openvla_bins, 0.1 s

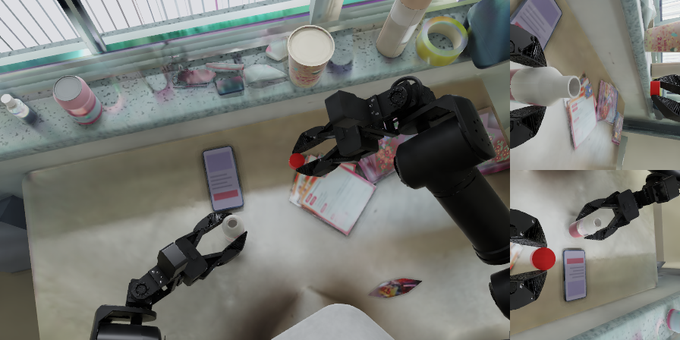R 87 -18 850, -64 33 69, -17 -94 30, 30. L -41 122 947, 71 -48 52, 65 72 -23, 47. Camera 1021, 0 -30 -95

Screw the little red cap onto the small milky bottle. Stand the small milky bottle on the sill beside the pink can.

122 136 128 129 125 117 54 135 122 131 128 128 127 100
